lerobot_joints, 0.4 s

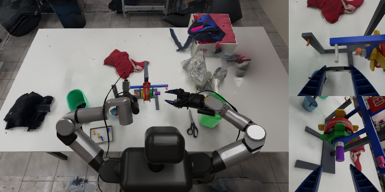R joints -86 -94 82 -112 16 -24 -37, 454 -100 171, 41 82 -40, 67 3 74, 50. L joints -114 76 -66 -128 80 91 8, 423 153 231, 70 4 -71, 4 -100 -2, 45. Camera -125 43 1157, 51 0 -86, -1 -100 -1
{"right_j1.pos": -85.9, "right_j2.pos": -94.0, "right_j3.pos": 81.7, "right_j4.pos": -111.9, "right_j5.pos": 16.0, "right_j6.pos": -23.9, "right_j7.pos": -37.2, "right_grip.pos": 49, "left_j1.pos": -114.0, "left_j2.pos": 76.1, "left_j3.pos": -66.4, "left_j4.pos": -128.0, "left_j5.pos": 80.2, "left_j6.pos": 91.4, "left_j7.pos": 7.8, "left_grip.pos": 44}

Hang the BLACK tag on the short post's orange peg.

{"right_j1.pos": -85.9, "right_j2.pos": -94.0, "right_j3.pos": 81.7, "right_j4.pos": -111.9, "right_j5.pos": 16.0, "right_j6.pos": -23.9, "right_j7.pos": -37.2, "right_grip.pos": 49, "left_j1.pos": -114.8, "left_j2.pos": 76.5, "left_j3.pos": -65.8, "left_j4.pos": -128.8, "left_j5.pos": 81.4, "left_j6.pos": 92.2, "left_j7.pos": 7.3, "left_grip.pos": 29}
